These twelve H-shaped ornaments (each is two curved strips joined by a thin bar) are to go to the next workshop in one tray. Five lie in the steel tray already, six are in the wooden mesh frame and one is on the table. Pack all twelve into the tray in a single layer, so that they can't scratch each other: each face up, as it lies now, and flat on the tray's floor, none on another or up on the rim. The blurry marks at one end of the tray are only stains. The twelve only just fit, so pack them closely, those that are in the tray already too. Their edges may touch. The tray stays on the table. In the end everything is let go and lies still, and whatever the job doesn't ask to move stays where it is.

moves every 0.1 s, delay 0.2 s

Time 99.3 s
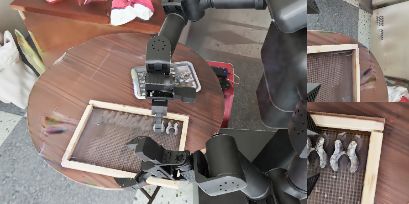C552 R505708379499600500494500400067e536619456 L470678328422558521525498597108e591673305

R501502500
R502501500
hold
hold
hold
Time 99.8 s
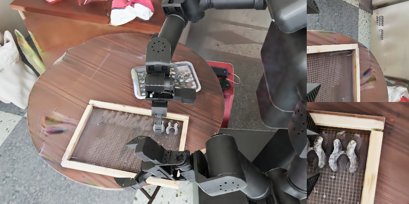C552 R505709379499600500494500400067e536620456 L470678328422558521525498597108e591673305

hold
R500500500500500500479
R500500500500500500479
R500500500500500500483
R500500500500500500491
R500500500500500500491
R500500500500500500491
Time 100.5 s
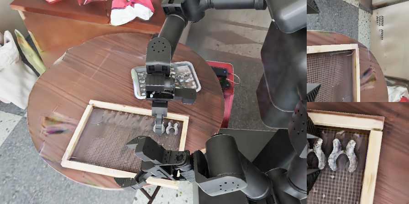C552 R505709379499600500494500400055e536620456 L470678328422558521525498597108e591673305

R500484500
R500467500
R500469505499505500490
R503481511499510501490
R511489521500514500490
R516489524500516500490
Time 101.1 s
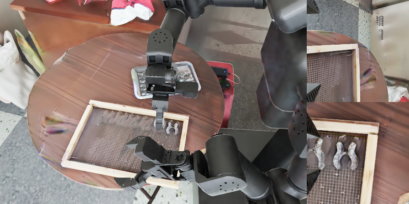C552 R506700380500600500489500401055e537617460 L470678328422558521525498597108e591673305

R518491527499518500490
R518492526499518500490
R518494528500517499490
R518495527500517500490
R517496528500517500490
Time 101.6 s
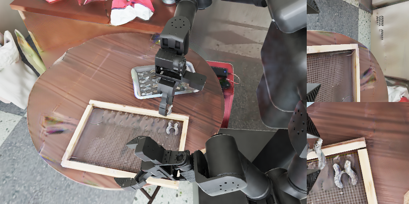C552 R514696393500600501459500409055e546617475 L470678328422558521525498597108e591673305

R518497527499517500490
R517499528499517500490
R518501528500517500490e523494521
R517502528500518500490e523494519
R518503528500517500490
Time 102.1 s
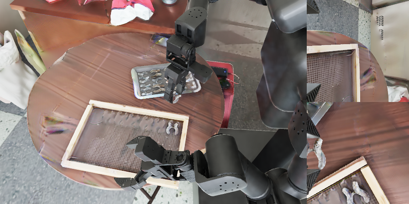C552 R522695408500600500433500426055e558617487 L470678328422558521525498597108e591673305

R518505528500517500490
R519507528500517499490
R518509527500518499490
R517509526500517499490
R512505515500510499490
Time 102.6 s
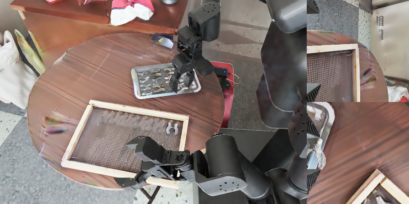C552 R530697422499600500413500451055e570615495 L470678328422558521525498597108e591673305

R509505513500508500490
R508505513500509500490
R509505513500508499490
R506504509500507500490
R505504508500506500490
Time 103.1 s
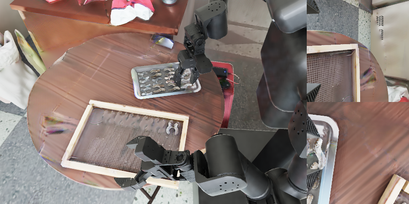C552 R536701431500600501405500469055e577614499 L470678328422558521525498597108e591673305

R505504506499505500490
R503502505500503500490
R503502505500503500490
R503503504500504500490
R503503505500503500490
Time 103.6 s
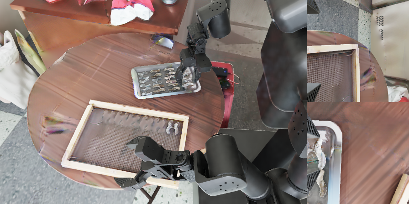C552 R538702434500600500402500478055e581613500 L470678328422558521525498597108e591673305

R502503502500502500490
R502503503500503500490
hold
hold
hold
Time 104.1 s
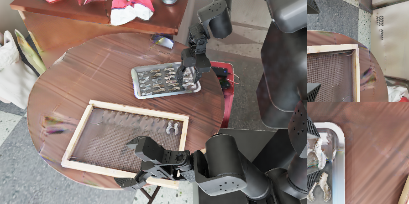C552 R539704436500600501401500483055e582613501 L470678328422558521525498597108e591673305

hold
R499502500500499500490
R498505500
R498507501500499500490
R500508501
R501508501
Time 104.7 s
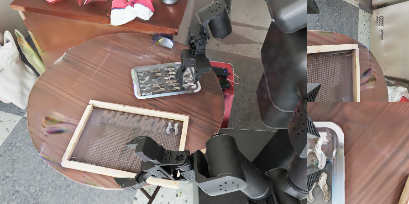C552 R539705436500600500402500482055e582613501 L470678328422558521525498597108e591673305

R501508501
R500509500
R500508500
R501505500
R501502500
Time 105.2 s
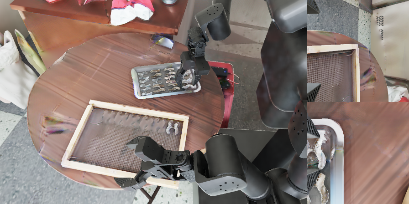C552 R539709436500600500402500482055e582614500 L470678328422558521525498597108e591673305

hold
hold
hold
R500501500500499500514
R500500500500500500506
hold
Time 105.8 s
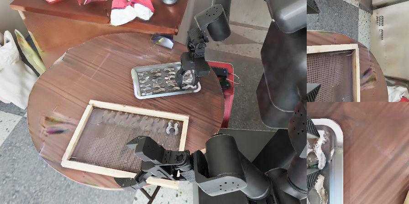C552 R539709436500600500402500482056e582615500 L470678328422558521525498597108e591673305

hold
hold
hold
R500488499
R500476499
R494477493500495501500
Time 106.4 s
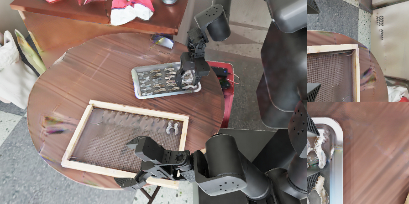C552 R540708436501600500402501482061e581615500 L470678328422558521525498597108e591673305

R491484486500490501500
R490488476500485501500
R489489471500482501500
R488491469500481501500
R487492470500482501500
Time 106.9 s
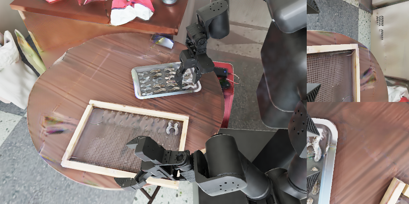C552 R537700429501600500406501466061e577614499 L470678328422558521525498597108e591673305

R486493470500482500500
R486493469500482501500
R486495469500482501500e475508482
R487497469500482501500
R486498468500483501500
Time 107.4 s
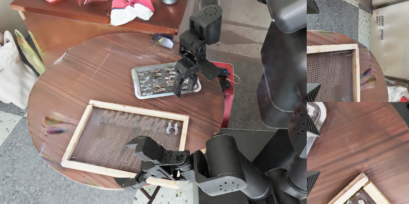C552 R532697413501600500423501436061e564617491 L470678328422558521525498597108e591673305

R486498468500482501500
R486500468500482500500
R487502470500482500500
R487503470500482501500
R488504471501483501500
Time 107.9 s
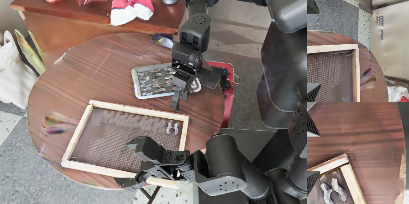C552 R526696396500600500448500415061e551619481 L470678328422558521525498597108e591673305

R492503481501490500500e482493482
R493503485500492500500e486492485
R492503486500491501500
R494503487500492501500
R495503489500493500500
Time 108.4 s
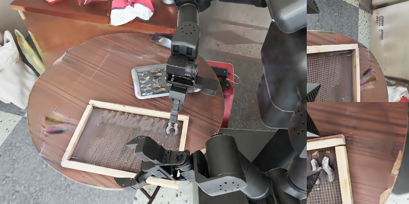C552 R522698385500600500470500405061e542618470 L470678328422558521525498597108e591673305

R495504491501494500500
R495503492501495500500
R497502495500497500500
R497502496500498500500
R497503495500497500500e494494493
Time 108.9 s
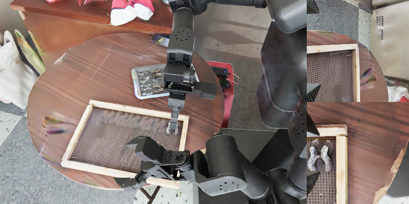C552 R521699379500600500481500402061e539617464 L470678328422558521525498597108e591673305

R497502495500497500500e494494493
R496502498501497501500
R497503497
R498502498
hold
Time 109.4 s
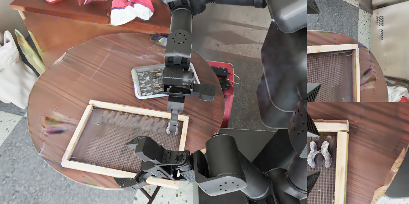C552 R520701377500600500486500401061e537616462 L470678328422558521525498597108e591673305

hold
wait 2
R499503500500499500507
R499506500500499500507
R500508500500500500506
R501508500
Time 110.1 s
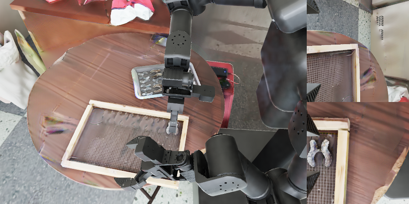C552 R519702377500600500487500401065e536616461 L470678328422558521525498597108e591673305

R501508500
R501508500
R502509500
R502508500
R501507499
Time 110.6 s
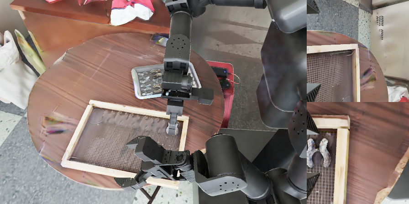C552 R519705377500600500486500401067e537618460 L470678328422558521525498597108e591673305

R500507498
R501508498
R501508499
R501505499
R501502500
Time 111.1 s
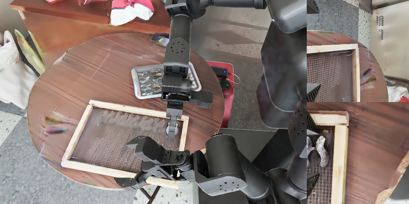C552 R519709376500600500486500401067e537619459 L470678328422558521525498597108e591673305

hold
hold
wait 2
R501501500500501500478
R501501500500501500478
R501500500500500500483
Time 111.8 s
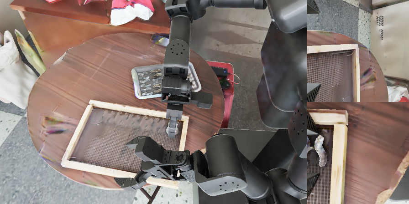C552 R519709376500600500486500401065e537620459 L470678328422558521525498597108e591673305

R500500500500500500491
R500500500500500500491
R500500500500500500491
R500484500
R500467500
R498470506499504501490
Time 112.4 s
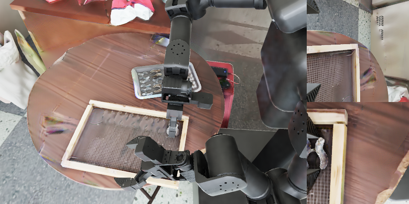C552 R520709376500600501486501401055e537619459 L470678328422558521525498597108e591673305

R499482515499508501490
R504489526500511500490
R506489530500513500490
R507491533500514500490
R507493533500514500490
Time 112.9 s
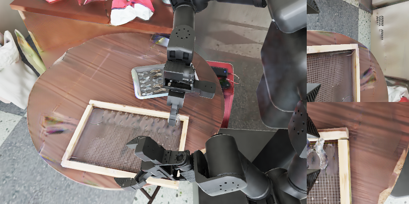C552 R520699384500600501474500403055e540616468 L470678328422558521525498597108e591673305

R506494533500514500490
R506494534500514500490
R507495534500514500490
R506496534499514500490
R506497533499514500490
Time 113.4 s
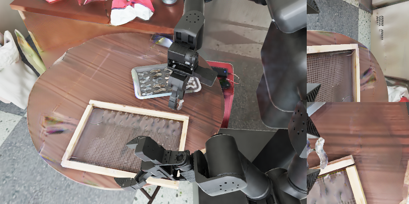C552 R524696403500600501448501415055e553613484 L470678328422558521525498597108e591673305

R507498534500515500490
R507499534500514500490
R507500534500514500490
R507501535500515500490
R507502534500514500490
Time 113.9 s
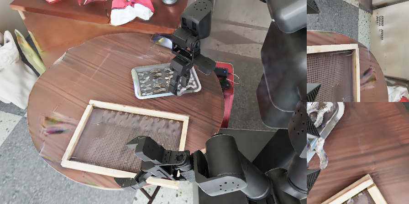C552 R527695418500600500430500428055e566610495 L470678328422558521525498597108e591673305

R507503534500514500490
R507504534500514500490
R507505534500514500490
R507506534500515500490
R507506534500515499490
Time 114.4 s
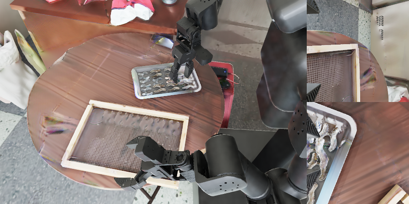C552 R531697437500600500413500450055e583605502 L470678328422558521525498597108e591673305

R507507532500514499490
R503504522501509500490
R503504518501507500490
R503506517500507500490
R504506517500507499490
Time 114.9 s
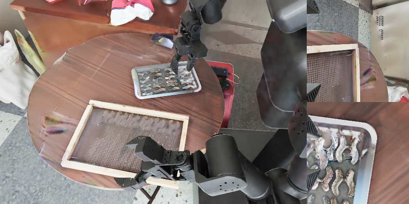C552 R533700450500600500405500468055e593601505 L470678328422558521525498597108e591673305

R503505514500506499490
R502504512500505500490
R502504511501504500490
R502503508501503500490
R501503506500503500490
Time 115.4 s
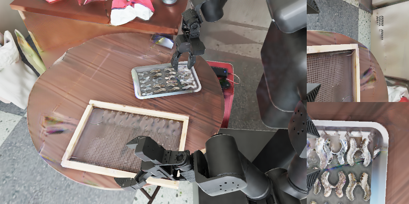C552 R534702456500600500403500477055e597600505 L470678328422558521525498597108e591673305

R501503507500503500490
R501503507500503500490
R501503506
R501503505500503499490
R501502503
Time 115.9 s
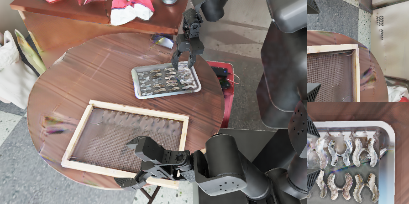C552 R535703459499600500402500481055e598599506 L470678328422558521525498597108e591673305

hold
hold
hold
R500504501
R500506503
R501506503
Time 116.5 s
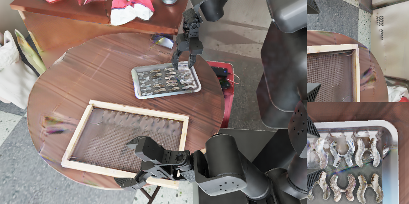C552 R535704460500600500401500484055e598599506 L470678328422558521525498597108e591673305

R501506502
R500507500
R500508500
R500508500
R500507500
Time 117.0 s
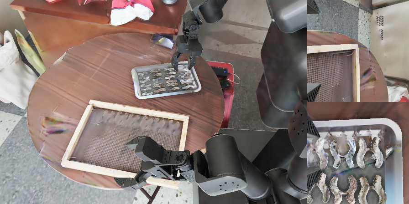C552 R535707461500600500401500484055e598600505 L470678328422558521525498597108e591673305

R500503500
hold
hold
hold
R500500501500499500514
R500500501500499500506
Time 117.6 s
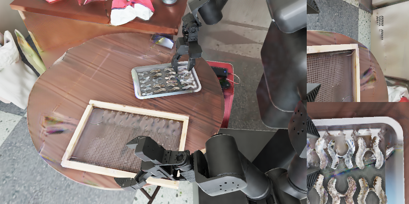C552 R535709461501600500401501484055e596601505 L470678328422558521525498597108e591673305

hold
hold
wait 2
R500488500
R500476500
R491473499
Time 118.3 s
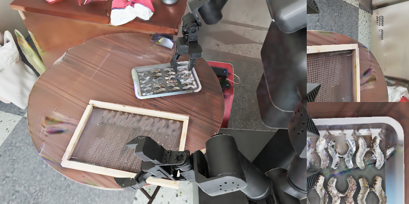C552 R536708461502600500401502483060e597600505 L470678328422558521525498597108e591673305

R484478498
R479476498
R475473499
R472471499
R472471499
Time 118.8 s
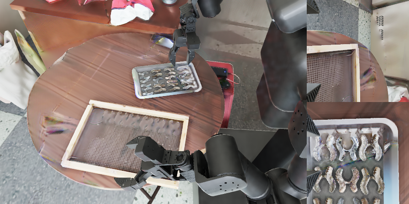C552 R531697461502600500401502483060e598598506 L470678328422558521525498597108e591673305

R473470499
R473470499
R475473499
R477476499
R482480499
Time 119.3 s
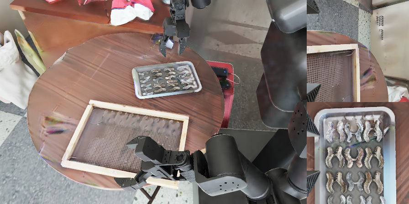C552 R520684462502600500401502483060e592598505 L470678328422558521525498597108e591673305

R485483498
R488487498
R490490498
R493492499
R494494499
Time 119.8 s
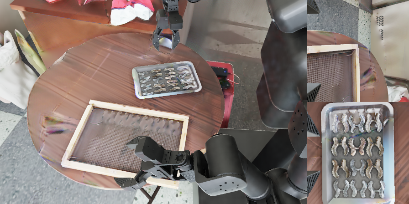C552 R513676462501600500401501483060e588598504 L470678328422558521525498597108e591673305

R496496498
R498498498
R499498498
R499498498
R499498498
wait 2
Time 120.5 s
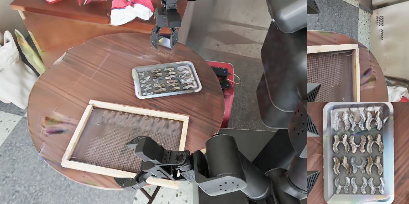C552 R511674462501600500401501483060e587598504 L470678328422558521525498597108e591673305

hold
hold
hold
hold
hold
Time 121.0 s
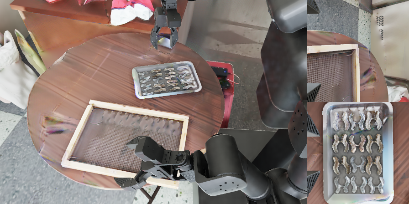C552 R511674461501600500401501483060e587598504 L470678328422558521525498597108e591673305

hold
hold
hold
hold
hold
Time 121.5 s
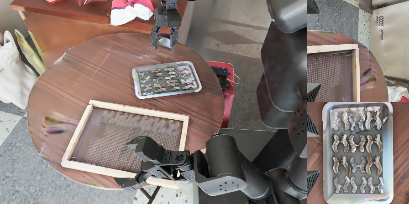C552 R511674461501600500401501483060e587598504 L470678328422558521525498597108e591673305

hold
hold
hold
hold
hold
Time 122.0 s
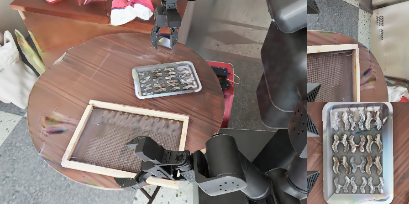C552 R511674461501600500401501483060e587598504 L470678328422558521525498597108e591673305

done
